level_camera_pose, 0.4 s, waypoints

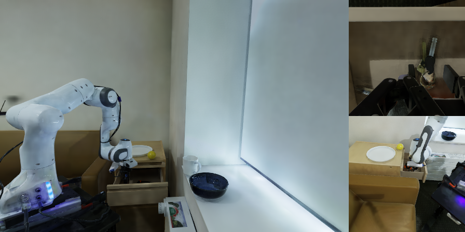R -335 659 1164, 0 100 4, -11 -4 99, 46. Camera 709, 0 13 99, 100 -1 0
R416665541500600504489496599046

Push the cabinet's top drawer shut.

R420639536498600507488492599046
